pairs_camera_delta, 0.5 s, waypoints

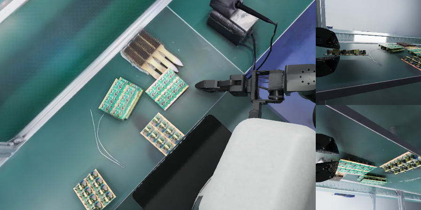R 144 -64 1016, -87 -1 50, -48 -19 -85, 14. L -192 340 919, -26 -85 46, 23 40 89, 14. Camera 1030, 0 -16 -99

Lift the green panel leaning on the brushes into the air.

R: position x=-24 y=-1 z=+10 rotation rx=+0.7 ry=-3.0 rz=+1.1 grip=-1 | L: position x=+2 y=+5 z=+25 rotation rx=-3.3 ry=-0.7 rz=+0.1 grip=+12
